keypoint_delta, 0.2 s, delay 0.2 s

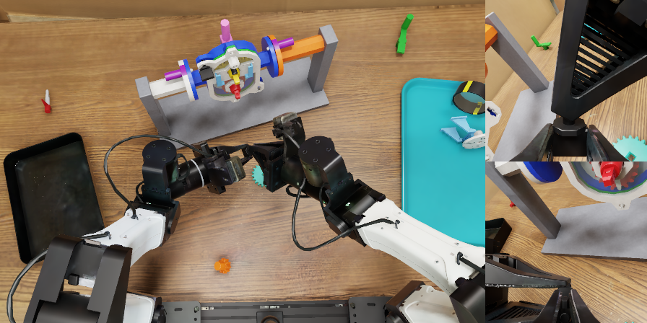R 7 746 282, -70 44 56, 71 45 54, 7. L -17 762 283, 84 24 48, 34 46 -82, 23. Camera 908, -2 94 33, 100 2 0

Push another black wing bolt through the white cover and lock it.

R500499499503504502492497494 L500500500505508487495492513
